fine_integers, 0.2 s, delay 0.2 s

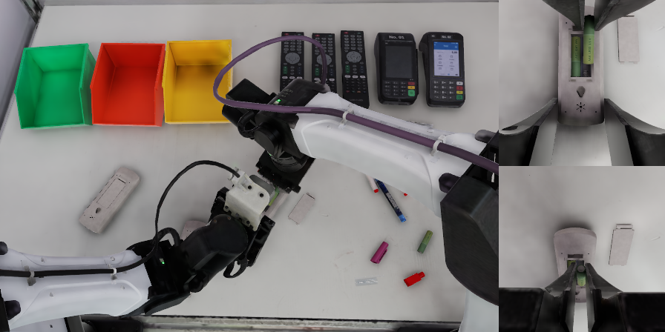R 269 -24 52, 23 -13 -97, -57 -82 -3, 9. L 203 32 21, 68 -47 -56, -57 -82 -1, 49. Camera 1 3 703, 42 4 -91, 2 -100 -4
26894,-2358,5180,29226,-9150,3957,941,20316,3202,2058,24393,-7743,12953,4857

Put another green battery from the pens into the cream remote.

26967,-2263,3968,29154,-8953,3804,236,20304,3207,2071,24396,-7739,12946,2956
